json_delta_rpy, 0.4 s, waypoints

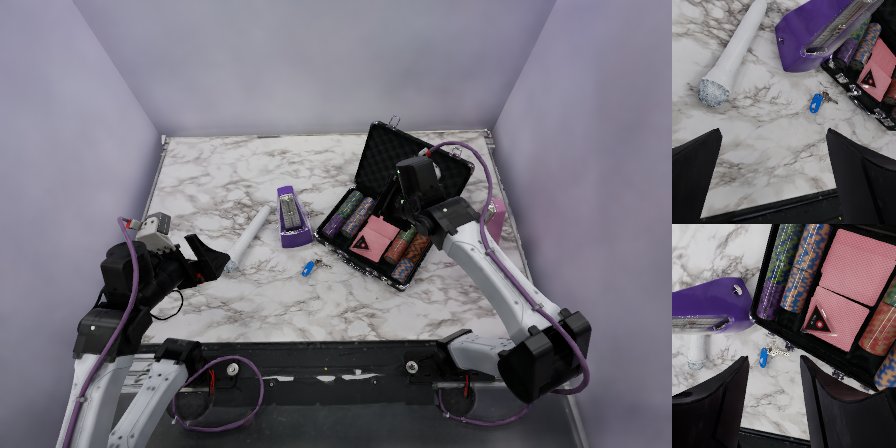R 310 -145 214, 66 26 -70, -21 -84 -51, 40. L 197 237 216, 82 -28 -50, -4 -89 45, 84. Camera -124 -47 905, 50 1 -86, -2 -100 -2

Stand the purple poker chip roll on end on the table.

{"right": {"position": {"x": 39.4, "y": 84.1, "z": -68.3}, "rotation": {"roll": -12.4, "pitch": 26.6, "yaw": -11.9}}}
